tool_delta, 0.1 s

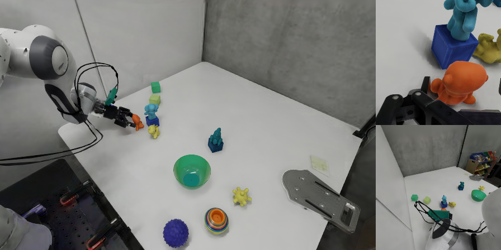R -259 707 763, 86 50 4, 15 -18 -97, 88. Camera 750, 2 69 72, 100 -2 0

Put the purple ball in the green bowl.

R501501497500500500499
